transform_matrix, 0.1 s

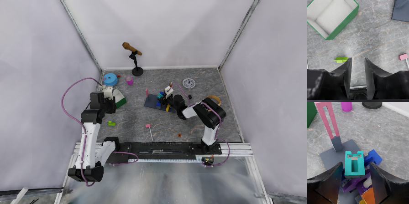R 368 -10 107, 72 68 -15, 69 -73 1, 52. L 216 294 236, 71 -7 -70, -10 -99 -1, 22. Camera -173 0 971, 50 5 -87, 1 -100 -5
right matrix: 0.107 0.687 0.719 0.368 0.108 -0.727 0.678 -0.010 0.988 0.005 -0.152 0.107; gripper: 0.052
left matrix: 0.701 -0.102 0.706 0.216 -0.077 -0.995 -0.067 0.294 0.709 -0.007 -0.705 0.236; gripper: 0.022

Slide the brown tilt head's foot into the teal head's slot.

right matrix: 0.104 0.695 0.711 0.363 0.101 -0.719 0.688 -0.017 0.990 0.000 -0.144 0.110; gripper: 0.053
left matrix: 0.701 -0.102 0.706 0.216 -0.076 -0.995 -0.068 0.294 0.709 -0.007 -0.705 0.235
